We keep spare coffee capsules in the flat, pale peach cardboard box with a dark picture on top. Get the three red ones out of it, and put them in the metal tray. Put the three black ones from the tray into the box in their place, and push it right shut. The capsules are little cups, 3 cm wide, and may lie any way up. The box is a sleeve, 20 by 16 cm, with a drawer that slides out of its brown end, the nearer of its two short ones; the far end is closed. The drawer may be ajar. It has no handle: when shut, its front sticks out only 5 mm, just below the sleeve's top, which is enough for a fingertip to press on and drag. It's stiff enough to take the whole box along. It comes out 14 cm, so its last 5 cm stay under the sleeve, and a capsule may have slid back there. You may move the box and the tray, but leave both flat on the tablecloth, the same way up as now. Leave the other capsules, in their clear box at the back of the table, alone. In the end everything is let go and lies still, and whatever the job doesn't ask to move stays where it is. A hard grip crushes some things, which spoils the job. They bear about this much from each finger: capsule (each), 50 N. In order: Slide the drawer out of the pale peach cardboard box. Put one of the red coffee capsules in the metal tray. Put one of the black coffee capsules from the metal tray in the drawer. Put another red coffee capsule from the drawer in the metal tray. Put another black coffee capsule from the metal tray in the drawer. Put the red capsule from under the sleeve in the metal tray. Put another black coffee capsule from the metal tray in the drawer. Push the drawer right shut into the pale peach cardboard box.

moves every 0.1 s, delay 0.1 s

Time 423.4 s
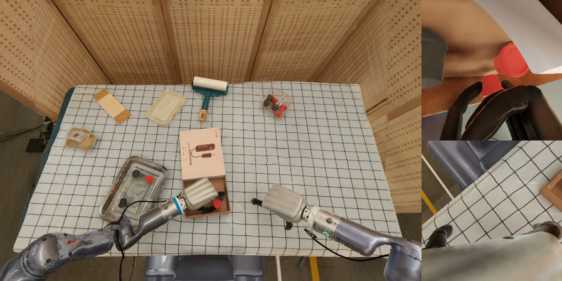C569 R552665253488593466423513563106e606555219 L511682261567558454568476569027e427603233

L500476503
L499482502
L499491500
L500497500
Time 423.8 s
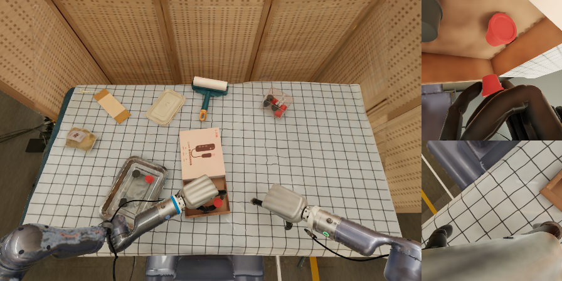C569 R552665253488593466423513563106e606555219 L511673262567558454568475569027e423596237

hold
hold
L498493500500499500490
L496486501500498500490
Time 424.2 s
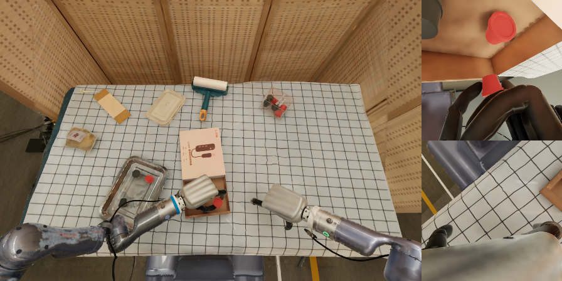C569 R552665253488593466423513563106e606555219 L511673262567558454568476569027e422595237

L484487504500494500490
L474492505499492500490
L466497506499491500490
L464499506500491500490
